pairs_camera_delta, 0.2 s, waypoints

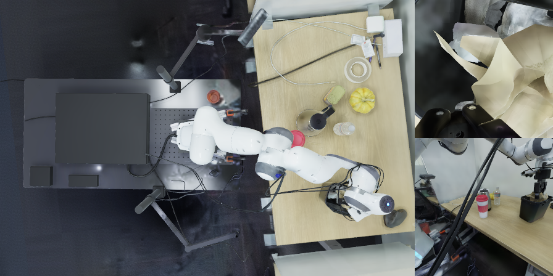R 669 307 1818, -9 13 99, 99 11 7, 69. Camera 1997, -2 0 -100

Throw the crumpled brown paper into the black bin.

position x=+1 y=+0 z=+6 rotation rx=+0.0 ry=+0.2 rz=+0.0 grip=-37
